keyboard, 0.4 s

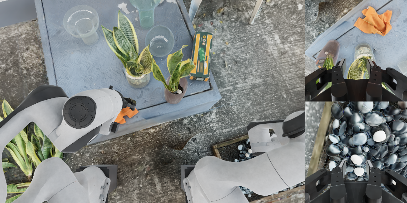R 586 1316 40, -9 99 -7, 65 0 -76, 39. L -120 723 208, 12 93 35, -94 0 33, 42. Camera 1406, -2 96 26, 100 2 0

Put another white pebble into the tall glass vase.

R> f3
